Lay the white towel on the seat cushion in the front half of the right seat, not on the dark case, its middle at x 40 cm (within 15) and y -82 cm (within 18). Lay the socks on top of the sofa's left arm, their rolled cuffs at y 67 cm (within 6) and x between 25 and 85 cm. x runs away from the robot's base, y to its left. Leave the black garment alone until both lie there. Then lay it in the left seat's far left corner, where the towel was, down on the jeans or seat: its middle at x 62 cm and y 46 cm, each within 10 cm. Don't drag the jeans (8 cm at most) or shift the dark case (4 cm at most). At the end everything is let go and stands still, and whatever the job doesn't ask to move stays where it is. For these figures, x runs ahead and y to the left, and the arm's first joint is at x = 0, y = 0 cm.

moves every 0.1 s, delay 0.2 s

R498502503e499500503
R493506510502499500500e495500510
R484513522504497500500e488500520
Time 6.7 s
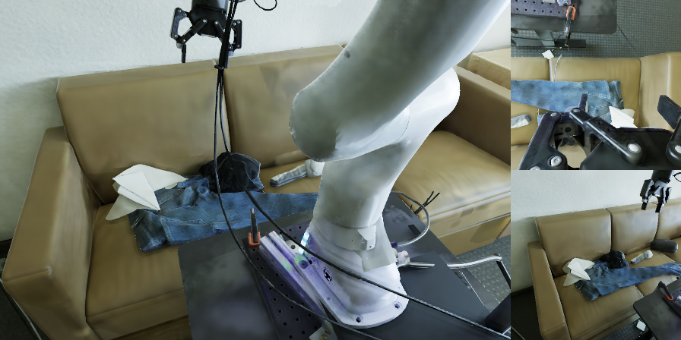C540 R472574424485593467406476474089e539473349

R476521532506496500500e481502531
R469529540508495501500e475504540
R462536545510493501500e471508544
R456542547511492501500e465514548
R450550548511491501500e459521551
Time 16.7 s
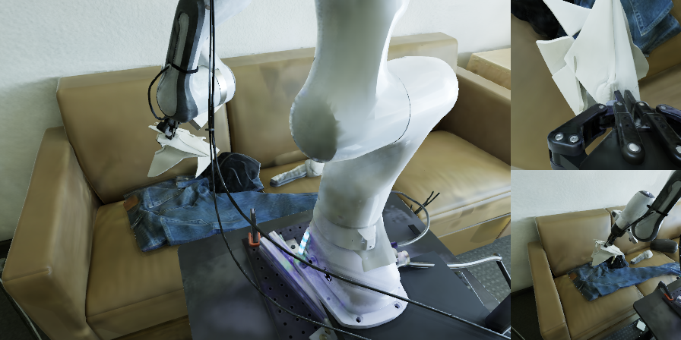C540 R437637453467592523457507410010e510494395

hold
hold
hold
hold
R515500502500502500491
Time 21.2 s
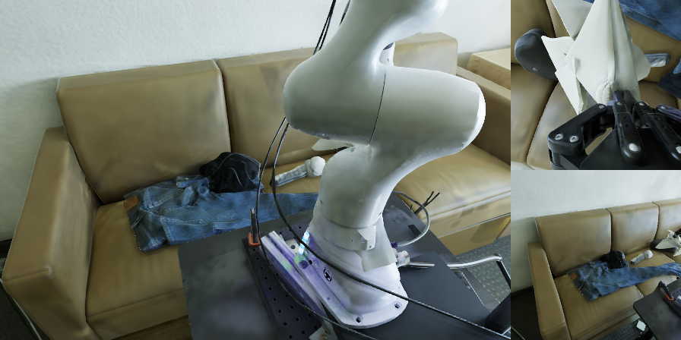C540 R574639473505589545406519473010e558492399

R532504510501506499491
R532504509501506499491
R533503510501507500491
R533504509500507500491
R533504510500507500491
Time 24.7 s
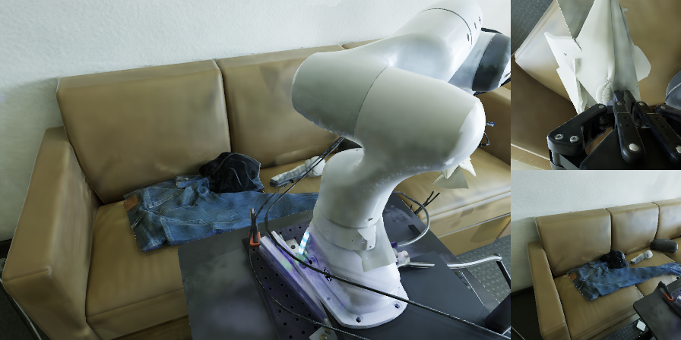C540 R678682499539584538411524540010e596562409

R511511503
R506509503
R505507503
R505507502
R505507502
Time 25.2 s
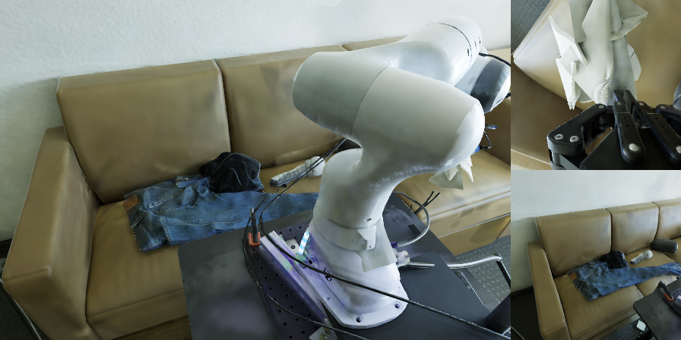C540 R683686501539584538411524540010e597571407

R504507502
R504507502
R503504501
R501502500
hold
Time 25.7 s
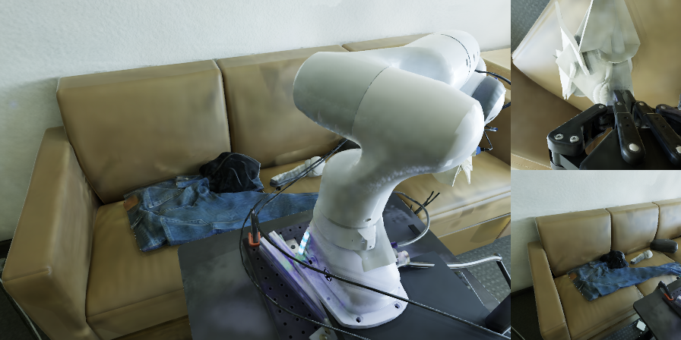C540 R686688501539584538411524540010e596577405

R498501500
R498502500
R498501500
hold
hold
hold
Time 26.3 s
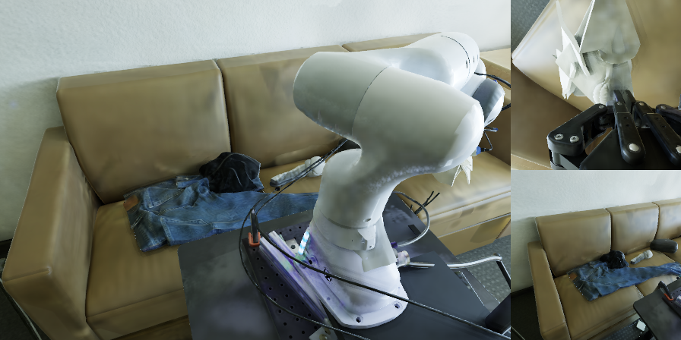C540 R685689501539584538411524539010e596578405

hold
R500503499
R500506499
R500507499
R500507499
R499507498
R499506498
R499507497
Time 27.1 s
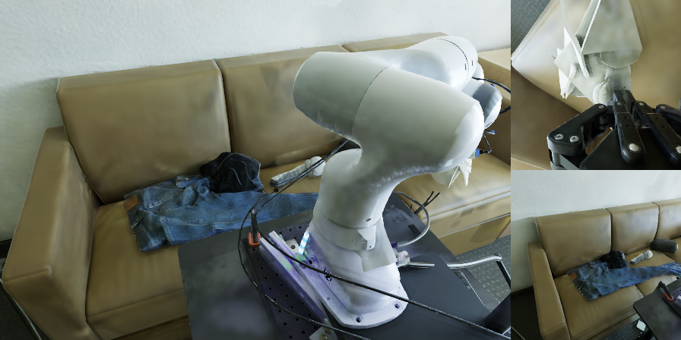C540 R685691501539584537411524539009e596580404

R498508497
R498508497
R497508496
R497508495
R497508495
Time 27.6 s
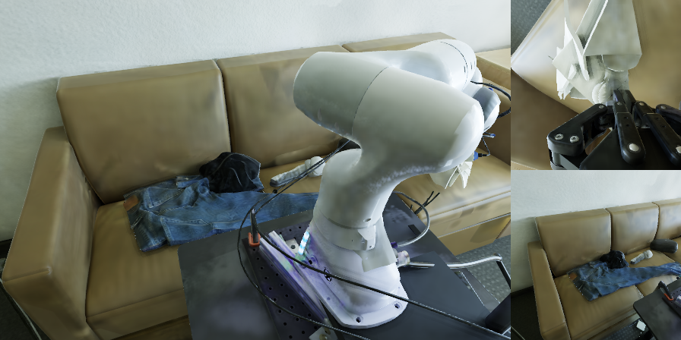C540 R685693500539584538411524539010e596582404

R497508495
R497508495
R497507495
R497507495
R496508494
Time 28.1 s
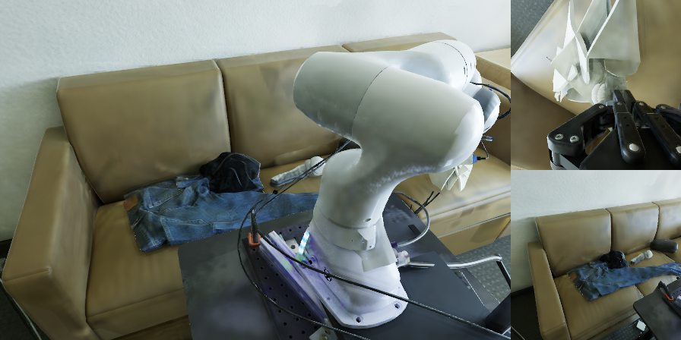C540 R683696498539584538411524539009e596582404

R496507495
R496506496
R497505498
R497504499
R498504499
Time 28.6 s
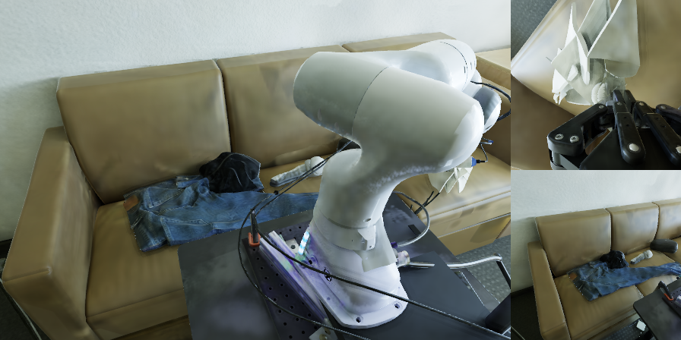C540 R683697497539584538411524539009e596582404

R498504499
R498504499
R498504499
R498504499
R498504499499500501540
R498504499499500501540
R498503499500500501540
R500500501501500500540
R495483498500500500540
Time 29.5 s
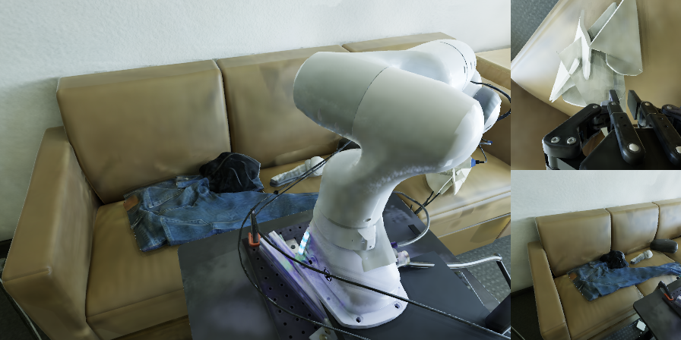C540 R682698496539584537411523539030e596578405

R488465496500500500540
R483452493500500500539
R482455490499500501530
R483462490500500501520
R485461491500501500510
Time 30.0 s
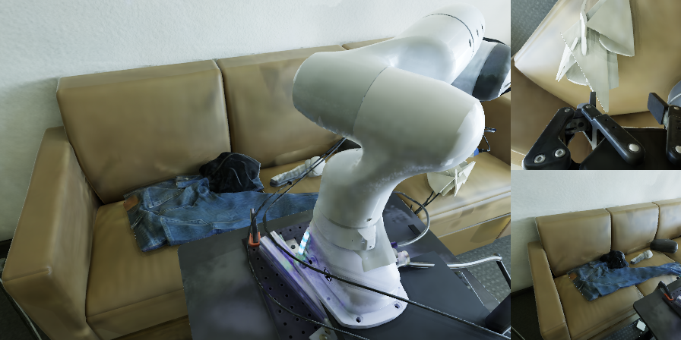C540 R677681496539584538411523539079e596559409

R485457492
R483457492
R489475494
R497493495
R501505498
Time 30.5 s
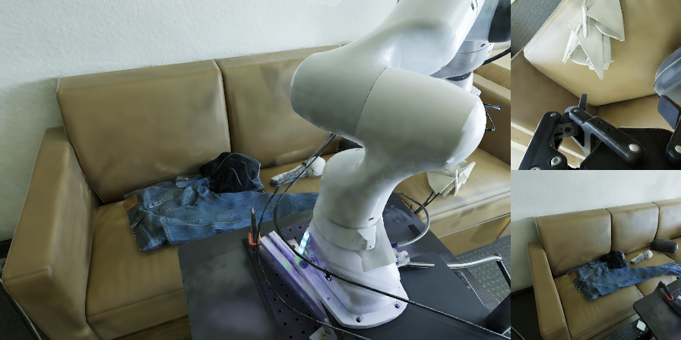C540 R670661493539584538411524539089e593538410

R501503500
hold
hold
hold
hold
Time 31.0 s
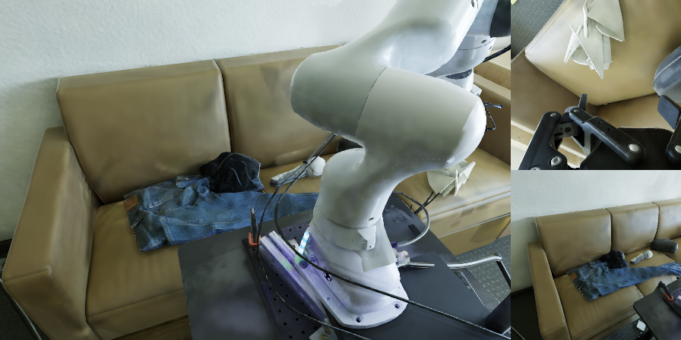C540 R671663493539584538411523540089e592536411

hold
R498500501e500499500
R491502504500501502500e498499501
R482505509500503505500e495500504
R473508514500505506500e491500507
R464510518500506507500e487501510
R458513518501508508500e485502512
R454515518500509510500e484502512
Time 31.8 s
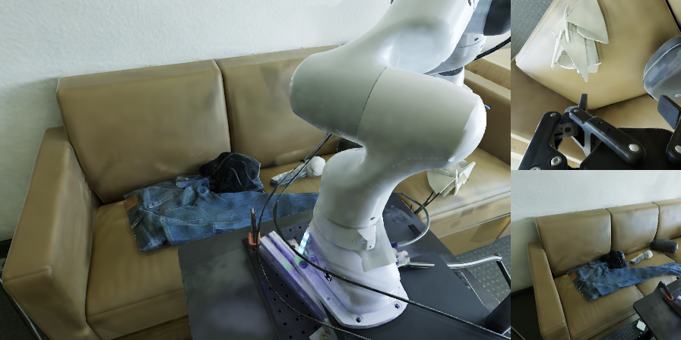C540 R659666498534587536412516546089e588536413

R447516519500510510500e481502513
R442516520499512511500e478502514
R440516517498513510500e476502513
R438517514497513510500e476503513
R436516513497513509500e474503512
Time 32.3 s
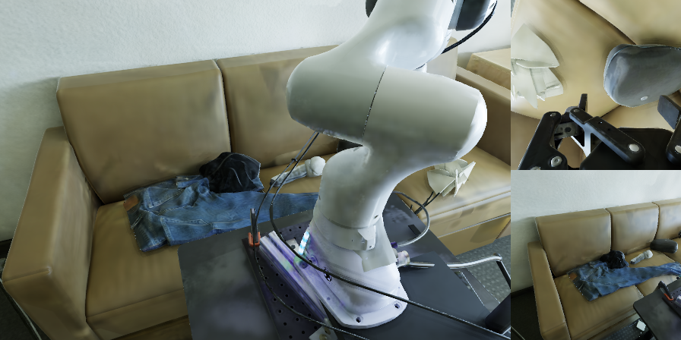C540 R631674508523593529422500563089e578536420

R436516509497514508500e474503511
R437516506497515507500e473503510
R438515503496514506500e473503509
R440513500495514505500e474503508
R444512498496514504500e476502506
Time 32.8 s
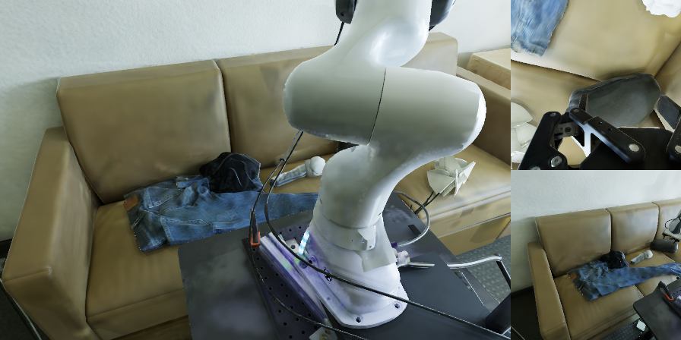C540 R596682513515597518441494581089e564537426

R449510496496512502500e477502505
R455510494496511501500e479503504
R461508493497510501500e481502503
R467507495498509501500e485502502
R475506495498507501500e488502502
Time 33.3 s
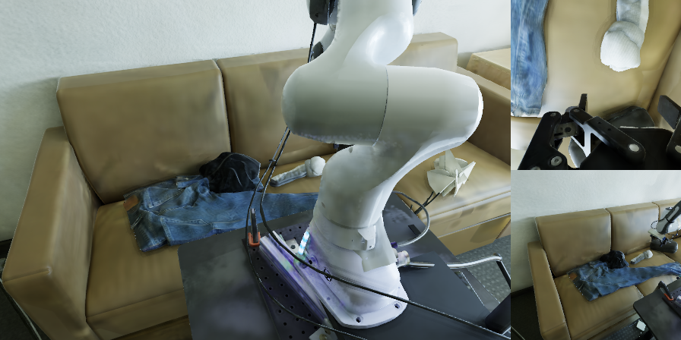C540 R569687511513599507461498592089e552538429

R482505496498505500500e492502501
R490502499499503500500e495502501
R497501500e499501500
hold
R501501501
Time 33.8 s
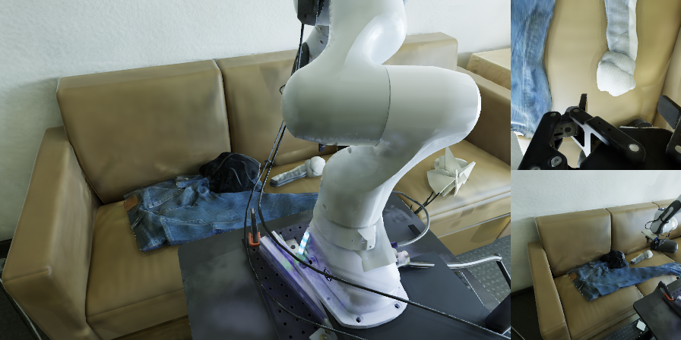C540 R561688509513599504469501595089e547538430

hold
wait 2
R498514502
R496526503500498500500
R496535504
R496533506501497500500
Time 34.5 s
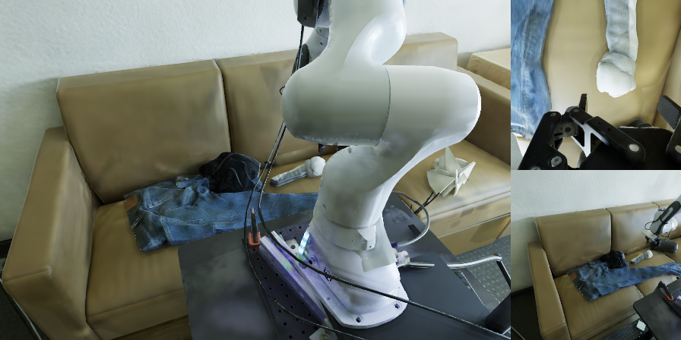C540 R560693509513599503468501595089e547542430

R499529506
R500529505
R502528503
R503524503
R503518503
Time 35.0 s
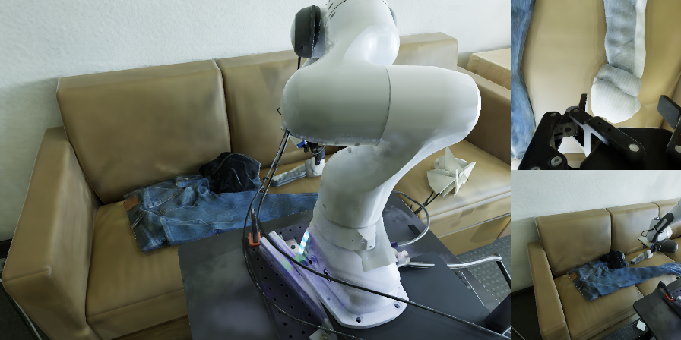C540 R559710510513599505465500594089e547557431

R502509502
R501508501
R501508501
R501511501
R501509501
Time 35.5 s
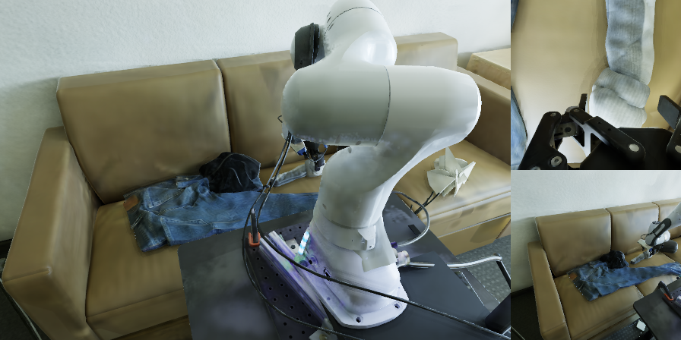C540 R560716511513599505465500594089e548566431

R501506501
R501506501
R501508501
R500506501
R500502501500500500460
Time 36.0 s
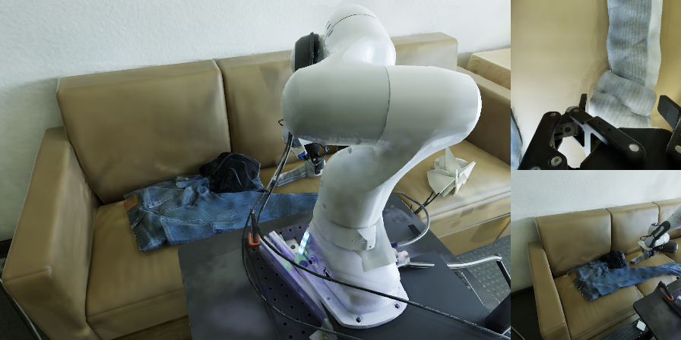C540 R561720511513599505465500594089e548570430

R500499500500500500460
R500500500500500500460
R500500500500500500460
R500500500500500500460
R499500499500500500460
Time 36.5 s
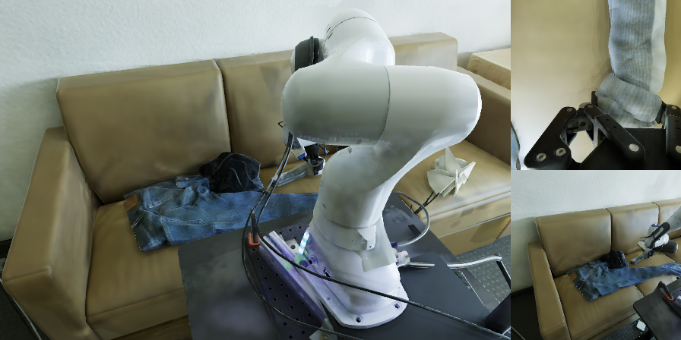C540 R561721511513599505465500594059e548572429

R499500499500500500460
R499500500500500500460
R495479496
R490458492
R487442488
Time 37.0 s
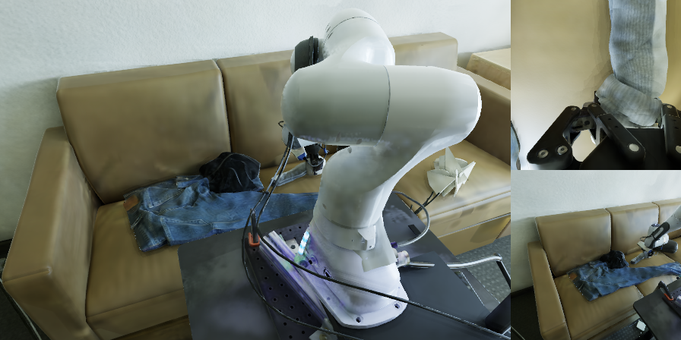C540 R560720511513599505465500594059e547566430

R487444486
R487452485
R487453484
R486451483
R485450482
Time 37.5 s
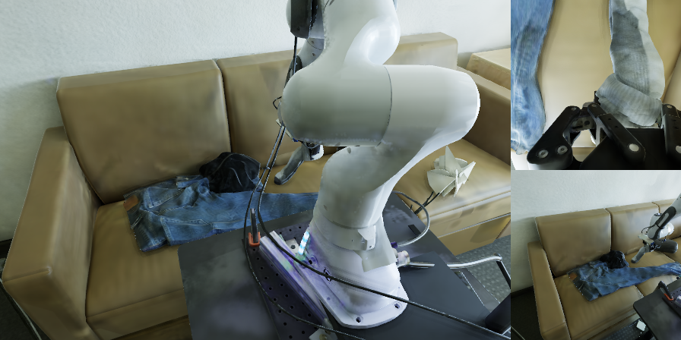C540 R553692505513599505465500594059e543539429

R485452482
R486452482
R486452482
R485452482
R484452482
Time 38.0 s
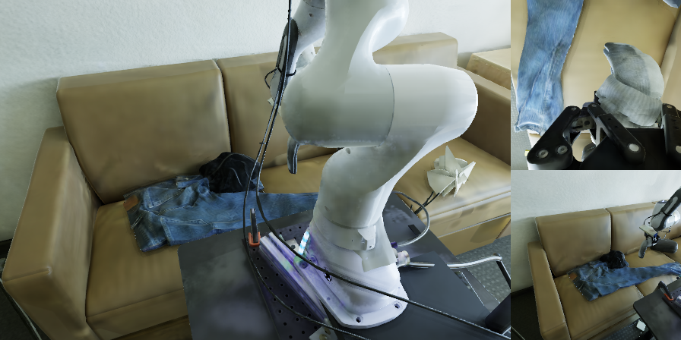C540 R544667497513599505465499594059e538515420

R484452481
R492472489
R499491496
R503506502
R501503503
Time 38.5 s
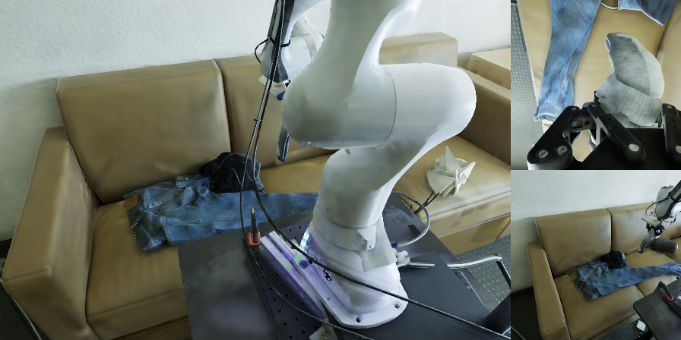C540 R538649490513599505465500594059e536499409

R501497502
R501498501
hold
hold
hold
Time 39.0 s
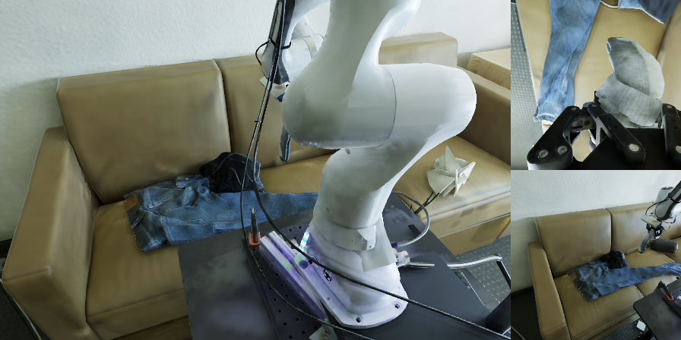C540 R538650491513599505465500594059e536500410

hold
hold
R488496492500498500490
R477491484500497500490
R470487477500496500490
R472486477501496500490
